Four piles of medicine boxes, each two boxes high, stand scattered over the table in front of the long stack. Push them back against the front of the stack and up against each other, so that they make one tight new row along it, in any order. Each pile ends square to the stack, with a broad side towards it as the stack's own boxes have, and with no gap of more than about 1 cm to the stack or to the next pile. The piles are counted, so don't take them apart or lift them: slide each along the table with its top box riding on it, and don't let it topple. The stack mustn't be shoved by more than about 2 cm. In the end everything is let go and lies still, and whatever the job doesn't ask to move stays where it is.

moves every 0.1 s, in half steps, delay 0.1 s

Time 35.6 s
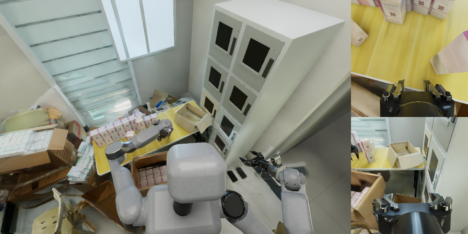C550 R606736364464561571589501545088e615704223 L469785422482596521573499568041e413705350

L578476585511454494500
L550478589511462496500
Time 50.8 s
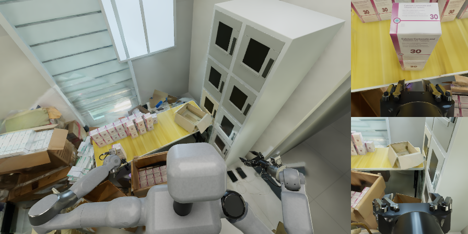C550 R606736364464561571589501545088e615704223 L391789374487591540595500530041e365683270

hold
hold
hold
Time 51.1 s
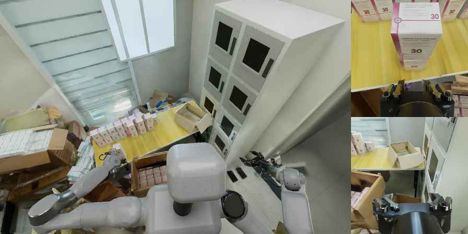C550 R606736364464561571589501545088e615704223 L391789374487591540595500531041e365683270

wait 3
L498512508495500497500
L497524516489502495500
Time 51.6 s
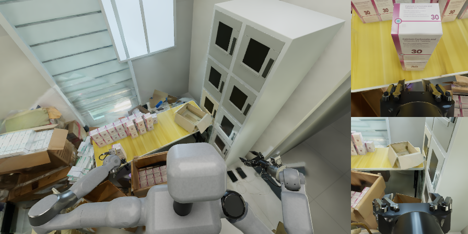C550 R606736364464561571589501545088e615704223 L391789374488591540595500530041e365683271

L487536532483500494500
L483544541479500493500
